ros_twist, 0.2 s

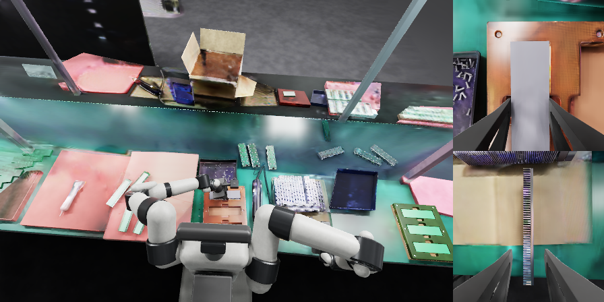R 139 -470 76, 51 -1 -86, -2 -100 0, 38. L 362 -29 51, 3 -44 -90, -100 -6 -1, 44. Camera -154 -23 1235, 56 0 -83, 4 -100 3

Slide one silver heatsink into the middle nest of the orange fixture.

right_twist: {linear: {x: 0.000, y: 0.000, z: 0.000}, angular: {x: 0.00, y: 0.00, z: 0.00}}
right_gripper: {position: 0.037}
left_twist: {linear: {x: -0.004, y: 0.008, z: 0.062}, angular: {x: 0.01, y: 0.02, z: 0.02}}
left_gripper: {position: 0.034}
